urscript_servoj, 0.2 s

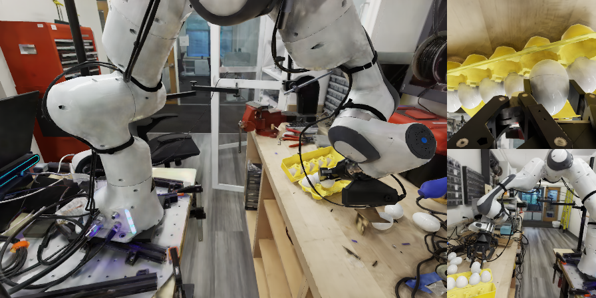R joints -29 37 29 -112 41 133 -126, 597 114 71, 0 71 -71, -100 0 1, 44. Camera 220 -484 467, 3 90 -44, 100 -3 2
servoj([-0.5119, 0.6389, 0.4993, -1.9508, 0.7087, 2.3152, -2.2073])
rq_move(128)

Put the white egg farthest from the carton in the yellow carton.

servoj([-0.5070, 0.6883, 0.5003, -1.9324, 0.7143, 2.3568, -2.2455])
rq_move(167)
